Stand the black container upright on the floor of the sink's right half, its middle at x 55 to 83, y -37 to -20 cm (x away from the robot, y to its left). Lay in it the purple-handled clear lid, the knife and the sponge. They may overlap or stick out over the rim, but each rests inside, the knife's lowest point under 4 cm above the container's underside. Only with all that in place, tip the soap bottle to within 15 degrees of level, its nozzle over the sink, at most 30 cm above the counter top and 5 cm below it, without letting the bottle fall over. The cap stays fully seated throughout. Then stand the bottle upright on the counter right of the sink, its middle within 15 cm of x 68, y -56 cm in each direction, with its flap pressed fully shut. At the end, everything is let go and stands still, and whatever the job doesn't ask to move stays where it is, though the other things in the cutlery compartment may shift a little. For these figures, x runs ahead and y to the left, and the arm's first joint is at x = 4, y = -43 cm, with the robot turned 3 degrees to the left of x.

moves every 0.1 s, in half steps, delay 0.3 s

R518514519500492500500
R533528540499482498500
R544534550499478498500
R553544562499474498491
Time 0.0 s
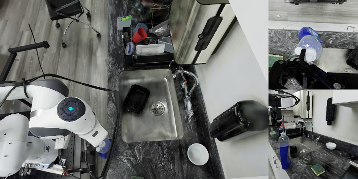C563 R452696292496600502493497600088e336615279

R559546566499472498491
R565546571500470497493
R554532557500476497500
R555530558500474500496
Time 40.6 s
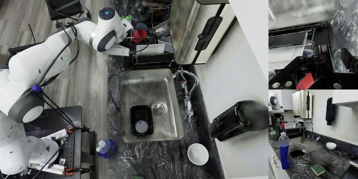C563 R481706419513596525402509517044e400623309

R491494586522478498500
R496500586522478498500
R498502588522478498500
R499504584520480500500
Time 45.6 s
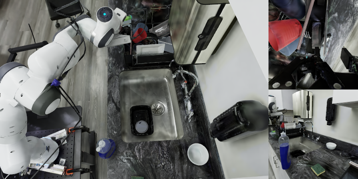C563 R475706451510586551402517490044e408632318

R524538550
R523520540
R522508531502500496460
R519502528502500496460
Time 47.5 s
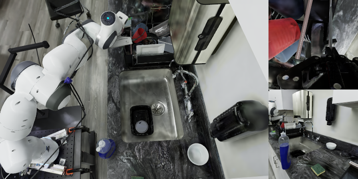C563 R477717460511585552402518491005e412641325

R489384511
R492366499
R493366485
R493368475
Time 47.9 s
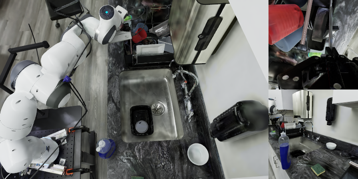C563 R476708464511584553402519491005e411641327

R491408472494500502495
R486446475495498504495
R484478479495498504495
R482494481495498504495
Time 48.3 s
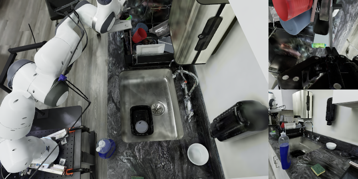C563 R477690466512584554402520492005e409640327

R482496484495498504495
R482496484495498504495
R483494485
R486492485
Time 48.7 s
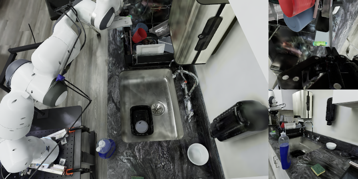C563 R478686465513584553402520492005e409639327

R490490487
R491494489
R495500491
R497504492
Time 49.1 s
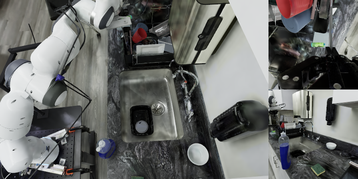C563 R476686464511585552402519491005e408638327

R499506496
hold
hold
R501498504
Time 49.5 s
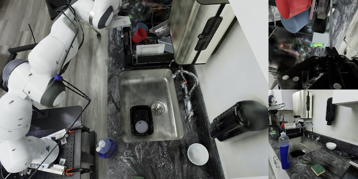C563 R475685463511585551402518490005e408637326

R501496504
R502496503
R502498503
R502498503
R502500503
R502500503
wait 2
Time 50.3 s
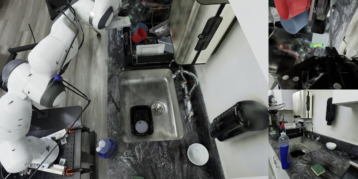C563 R475685462511585551402518491005e408637326

hold
R508502471498500501495
R513504442494500502495
R514502436494500502495
R513500419491500502495
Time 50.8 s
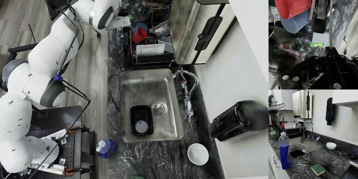C563 R475685463511585552402518491005e408637325

R508498410491500502495
R505500399488500501495
R501500416488500501495
R501504413488500501495
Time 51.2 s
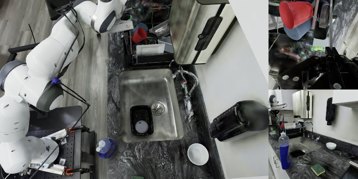C563 R479686455510586550402517491005e408634321

R498506410487500503495
R501510400485500504495
R499506414487500503495
R502514415485500504495
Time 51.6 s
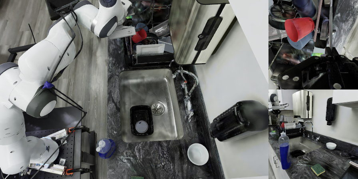C563 R482686443510588547402516491005e406628314

R503522416482500504495
R507532411481500505495
R506524427484500505495
R512532430482500504495
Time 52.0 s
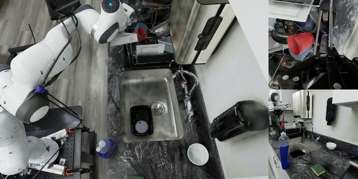C563 R484689431510590542401515491005e403625309

R516540432480500503495
R518550428477500503495
R516540442480500500495
R521546443479500499495
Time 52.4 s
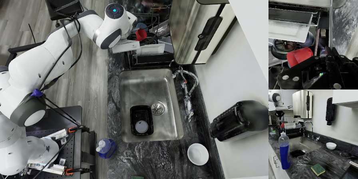C563 R487695420508593536401512491005e403623307

R524552443476500498495
R529562439472500499495
R527552454477500500495
R531556455477502500495
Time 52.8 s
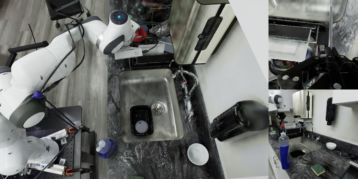C563 R489701413506595529401509491005e403623306

R533562454477502500495
R536568449474504500495
R531556461477504500495
R531558461477504500495
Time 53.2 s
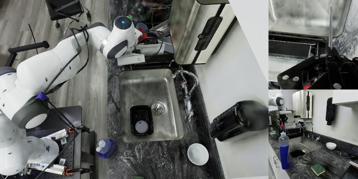C563 R492711403505598519401507490005e406625306

R532558460474504500495
R536564455472506499495
R533552464476506498495
R537554466476506498495
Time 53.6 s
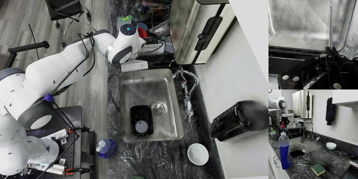C563 R496720396504599511401505490005e409627307

R540556464474504500495
R544562458472506499495
R541550471476506498495
R542554470475506497495
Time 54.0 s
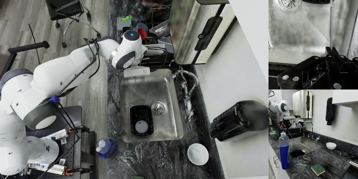C563 R498730388503600501401503490005e412630308

R544558468475504497495
R546564462472504496495
R541552471476504496495
R542558472478506497495
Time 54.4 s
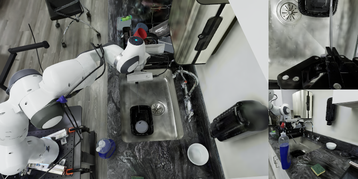C563 R502739381501600492400501491005e416634310

R543562474478506497495
R547572469476506496495
R542560480479504496495
R541566484482504496495
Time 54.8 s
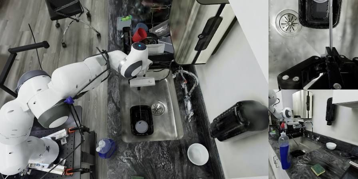C563 R504747375501599485400499492005e419638311

R541572488484504495495
R545580486484504492495
R541566491487502493495
R543574497488502491495
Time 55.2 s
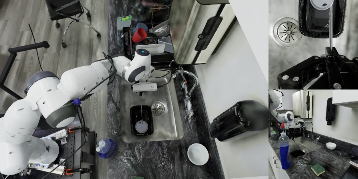C563 R508758369499598479400497493005e424644313

R544578501491502492495
R545586503493502491495
R542574505493500491495
R541570507493500491495
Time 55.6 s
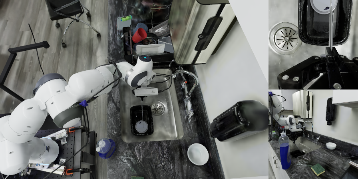C563 R510769365497597476400496494005e427650315

R539560508493500491495
R539552508493500491495
R536546507491500489495
R535540509491500489495
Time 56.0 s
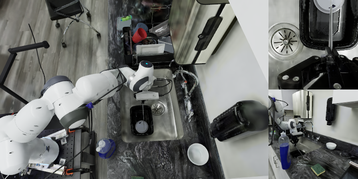C563 R512779364497597476400496494005e430656316

R532530508493500491495
R529526511493500491495
R529524511493500491495
R527524509493500491495
